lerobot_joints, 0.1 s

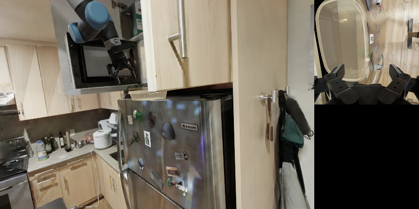R joints -180 -65 117 -160 -89 91, 593 132 37, 30 1 -95, -95 2 -30, 85. Camera 220 -563 -17, 62 78 -11, 77 -63 -8
{"j1.pos": -180.4, "j2.pos": -65.1, "j3.pos": 116.9, "j4.pos": -159.6, "j5.pos": -89.5, "j6.pos": 90.5, "grip.pos": 100}

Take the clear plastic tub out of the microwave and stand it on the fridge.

{"done": true}
